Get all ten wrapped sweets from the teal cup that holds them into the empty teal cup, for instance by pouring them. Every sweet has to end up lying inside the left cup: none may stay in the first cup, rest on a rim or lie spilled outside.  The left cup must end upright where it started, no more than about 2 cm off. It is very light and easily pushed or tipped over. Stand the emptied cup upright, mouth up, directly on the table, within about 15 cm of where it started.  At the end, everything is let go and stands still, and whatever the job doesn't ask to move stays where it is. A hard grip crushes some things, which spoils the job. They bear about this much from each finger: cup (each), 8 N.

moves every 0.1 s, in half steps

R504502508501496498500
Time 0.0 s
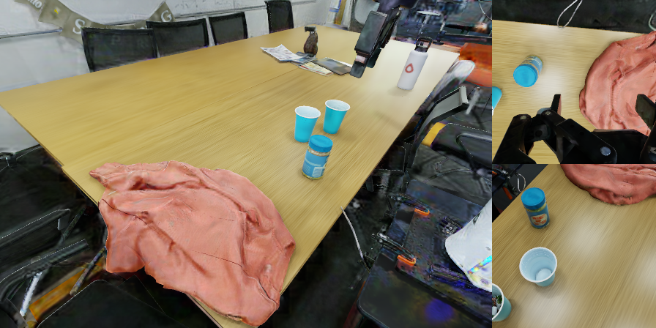C538 R563545381491600501443496418088e680480333

R506506513504494495500
R516512532507484488500
R524518550511476483500
R532524568514468475500
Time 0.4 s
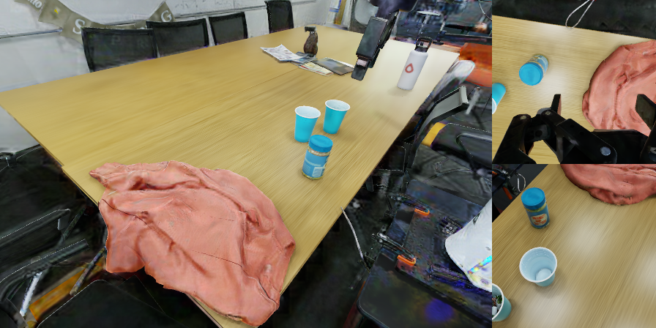C538 R565546384496600504449502414088e679479334

R536526580515462471500
R538526587516460468500
R539526589518458468500
R538522591519458467500
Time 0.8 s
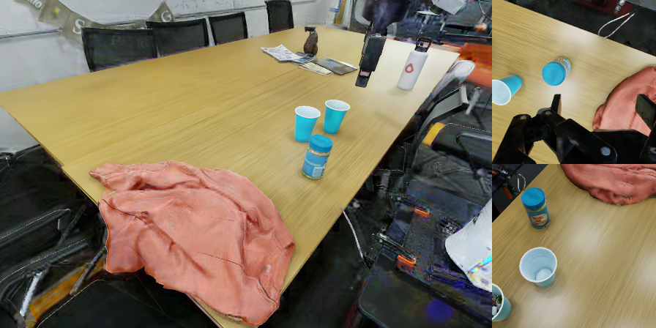C538 R571552396508599514468516407088e675478337

R538522591519458467500
R539522589517458466500
R541524590517458466500
R543526591517458466500
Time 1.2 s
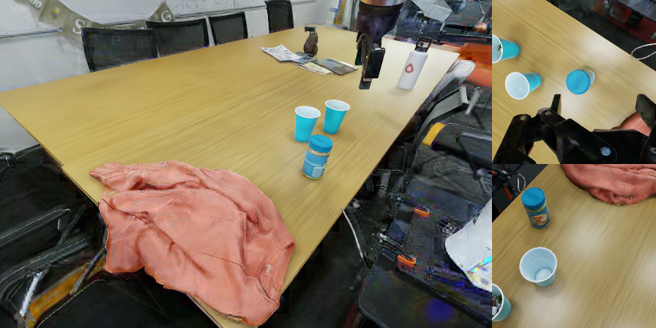C538 R575555406518595525489527404088e671477339

R543526591518458468500
R539526589518458470500
R537528591518458470500
R537528591518456470500
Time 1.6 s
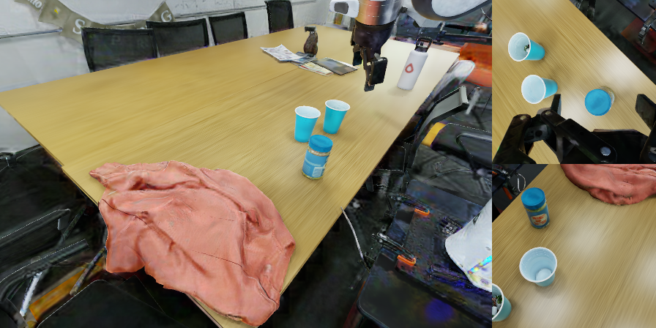C538 R582559420528587540516536408088e669476340

R537530591518456470500
R537530589518456470500
R537530589518456470500
R537530589518456470500
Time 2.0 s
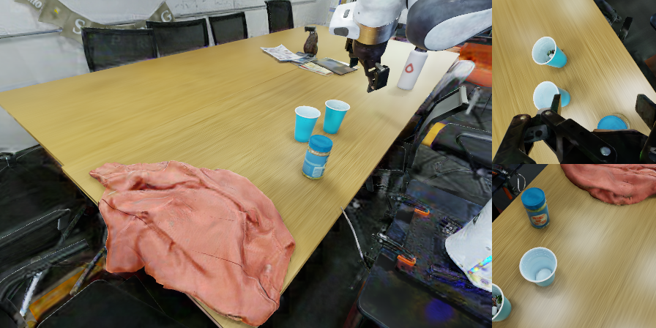C538 R588564433532578554541540418088e668476341

R538530587518456470500
R538532587517456472500
R537534584517456472500
R535538584516458470500
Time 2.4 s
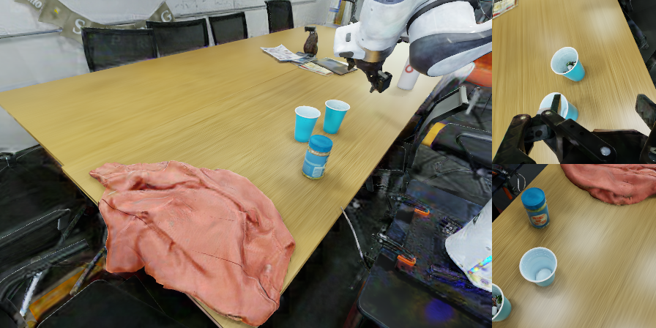C538 R594568445530567568563540433088e667476342

R534540581516458470500
R532546580516458470500
R532550580515456471500
R531556578515458471500
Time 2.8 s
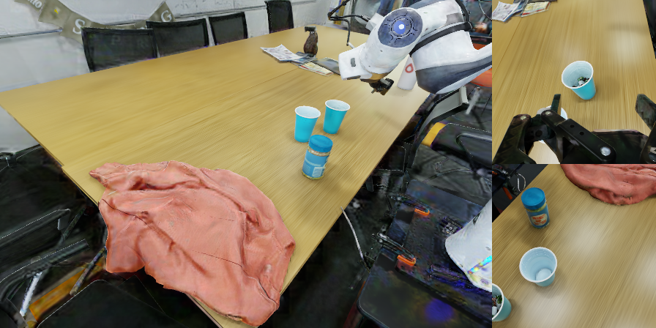C538 R599574457524555580582533453088e664476345

R530562575514460473500
R518548549509472482500
R514556548508474484500
R511558551511470483500
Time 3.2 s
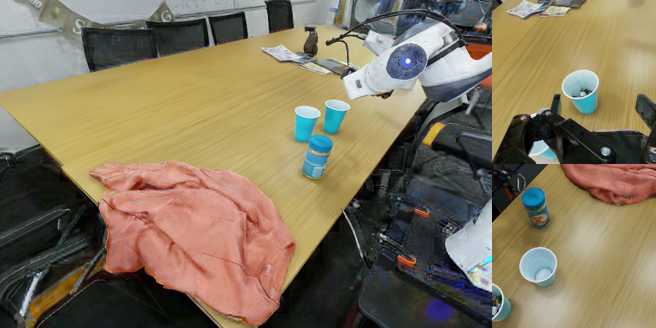C538 R603581466516546587592524470088e659475350

R509552544509476486500
R514568544507476486500
R512578543507476486500
R510576542507476486500
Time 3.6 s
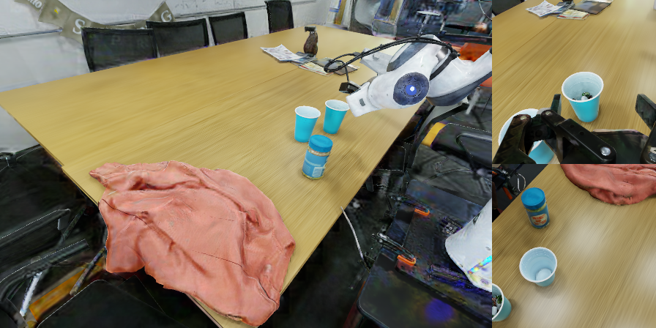C538 R605590471508540591597516484088e653476358

R509586540507480488500
R502592535507482488500
R496598533509482488500
R493578529505486493500
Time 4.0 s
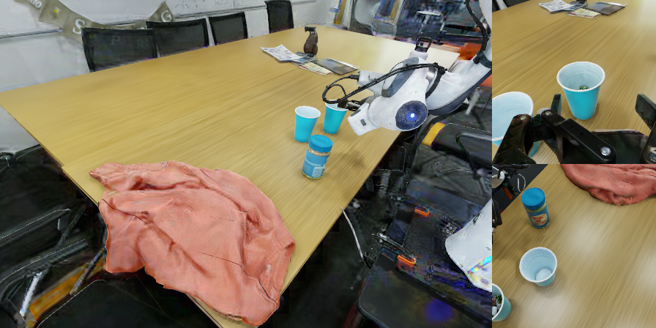C538 R607602473502536593600508495088e646478368

R493582529505488493500
R493582529507488494500
R494582528507488494500
R493578523506488496500
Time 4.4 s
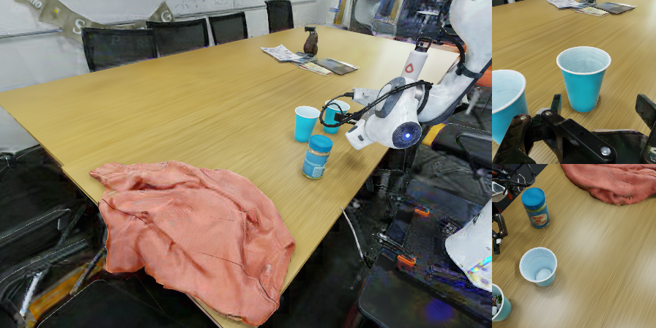C538 R606613475497534594600503501088e638483377

R492570522503490497500
R492558522503492497500
R492548521503492499500
R493538519504494500500
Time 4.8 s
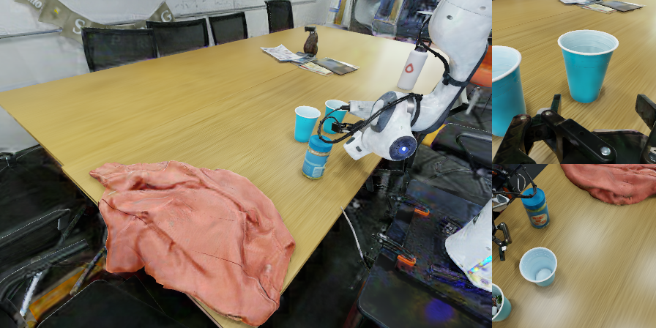C538 R606622476495533594600500506088e632488384

R494532517504494501500
R494526515
R494524515501496503500
R494522515502496501500
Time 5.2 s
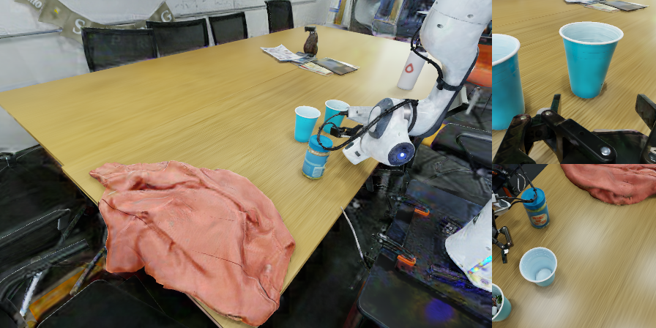C538 R606625477493532595600499508088e629490387

R494522515
R497518514
R498512512
R496506511
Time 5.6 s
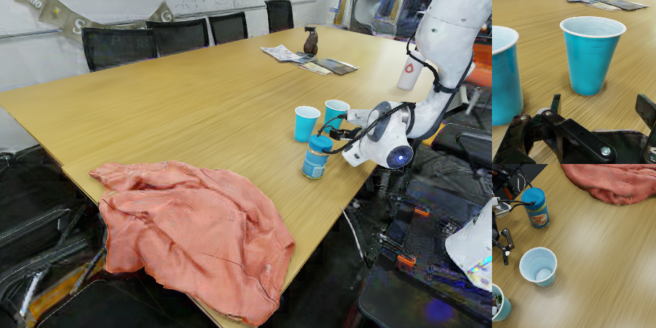C538 R606628477493532595600498508088e628492389

R496502511
R496502511
R496502511
R498502510
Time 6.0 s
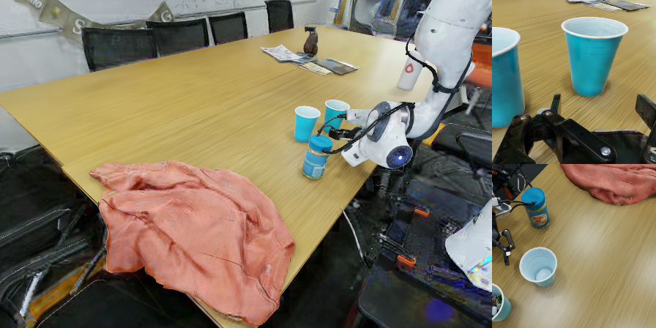C538 R605628478492531595600498509088e628492389

R502502507
R502502505
hold
hold
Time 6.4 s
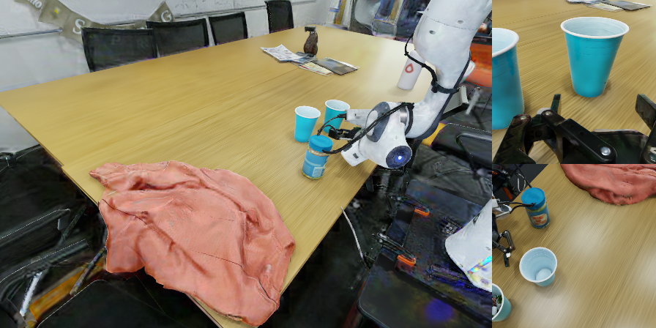C538 R605628479492531595600499509088e627493390

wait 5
R499502508
R497506518
R498514546
R496524567
R496530584
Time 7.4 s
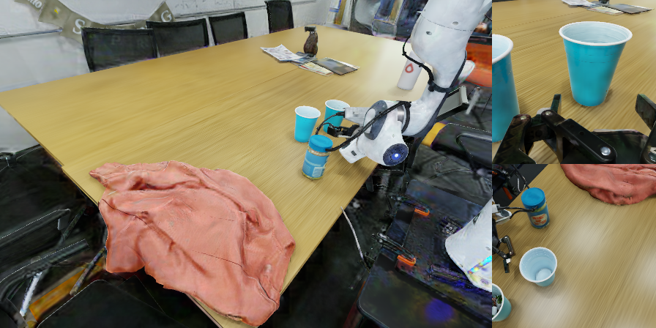C538 R605628485491529595600499509088e627495393

R495534592
R491530593
R488524589
R488518572
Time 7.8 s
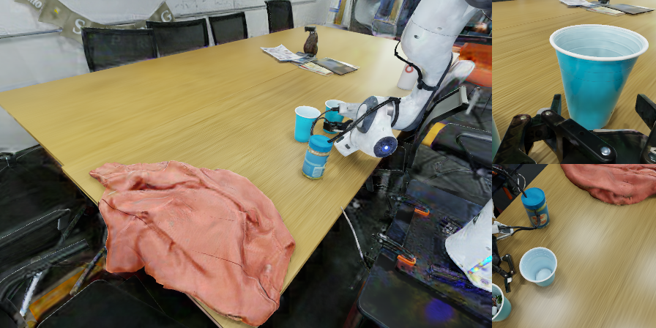C538 R605630497492529595600499509088e626499398

R489514558
R490514539e481520510
R490512526e482516504
R491510514496498499495
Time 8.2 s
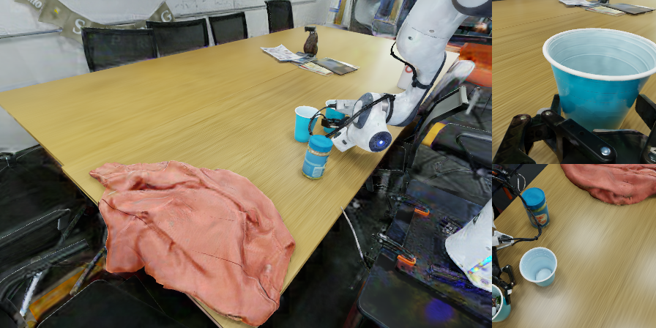C538 R605631504492529595600499508088e626502401

R485508505496498499495
R485506499496498500495
R486506497
R486504497
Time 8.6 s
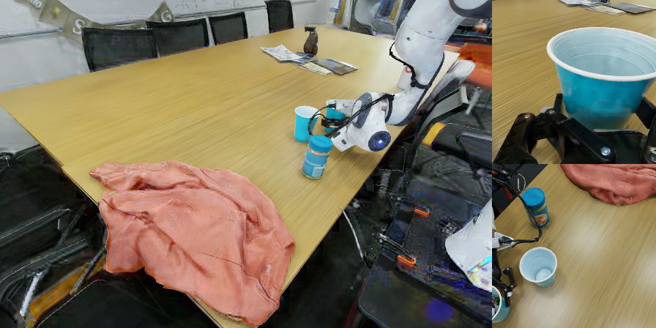C538 R605632505492530595600499508083e625503401

R488504498
R488502498
R493502497
hold
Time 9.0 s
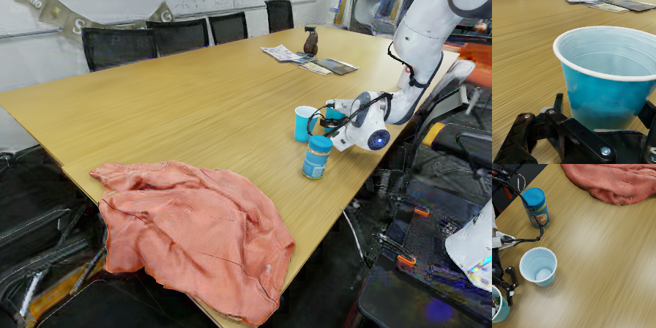C538 R603632505491531595600500509083e624503400

hold
R504492501
R506480502
R504452501
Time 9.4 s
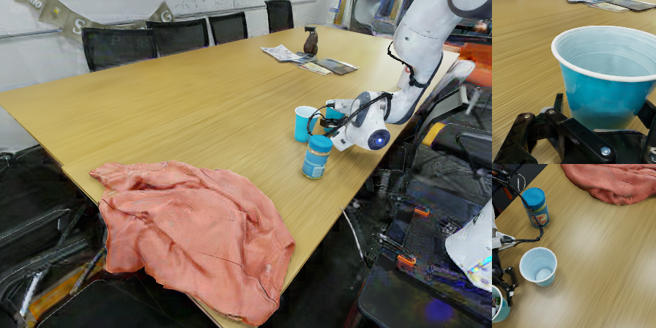C538 R604632505491531595600500509083e624503400

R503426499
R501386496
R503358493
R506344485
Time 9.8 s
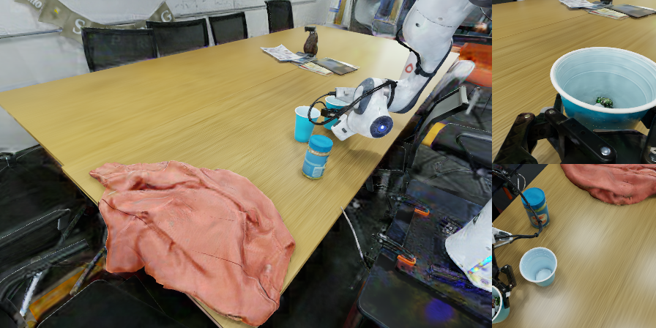C538 R603623508491532594600501509083e627498397

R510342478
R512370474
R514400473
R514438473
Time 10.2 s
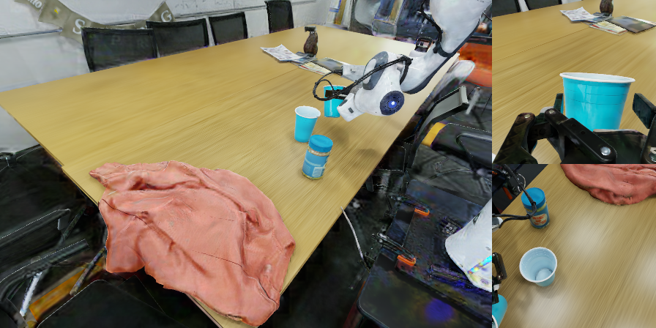C538 R602603508490531594599502510083e635488387

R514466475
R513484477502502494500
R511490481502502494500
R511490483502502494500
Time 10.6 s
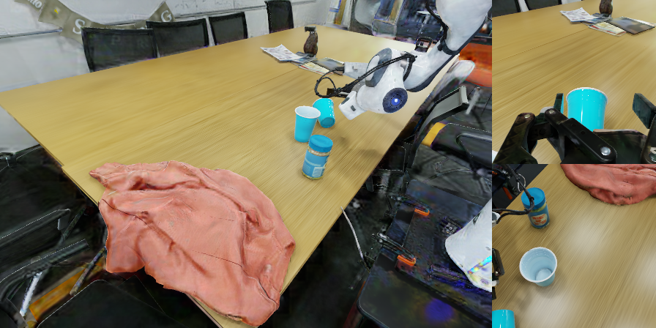C538 R603601506490532594600501510083e637487385

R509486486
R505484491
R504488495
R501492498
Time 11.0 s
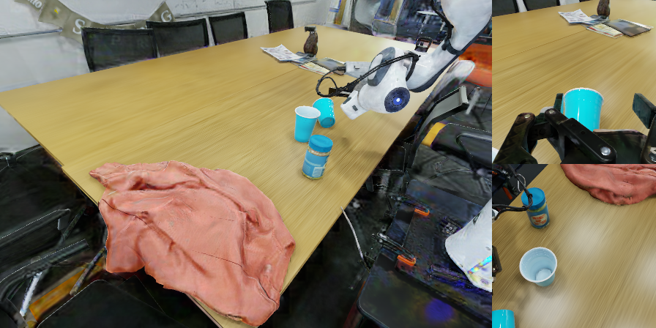C538 R604599505492531595600499509083e638485383

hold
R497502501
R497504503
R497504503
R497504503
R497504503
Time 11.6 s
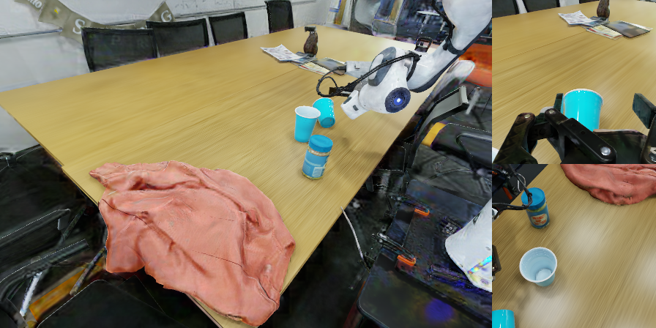C538 R604599505492531595600499509083e638485383

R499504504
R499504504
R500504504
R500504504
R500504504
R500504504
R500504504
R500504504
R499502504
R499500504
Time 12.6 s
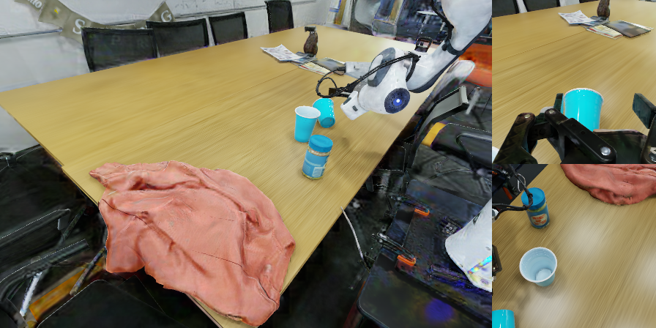C538 R604599505492531595600499509083e638485383

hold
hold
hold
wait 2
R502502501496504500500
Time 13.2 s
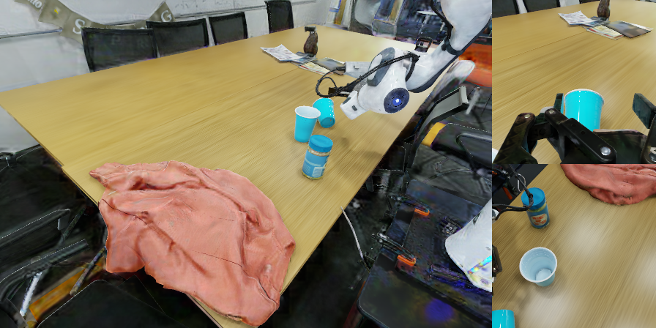C538 R604599505492531595600499509083e638485383

R502504501491508501500
R499508504481518499500
R496510505474524496500
R493512508467528498500
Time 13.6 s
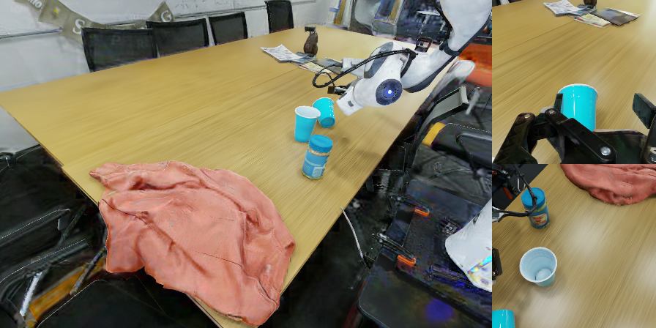C538 R605600505500537593600501499083e637486383

R488514508464528499500
R488520510463528501500
R491524512461526502500
R493532512460522504500
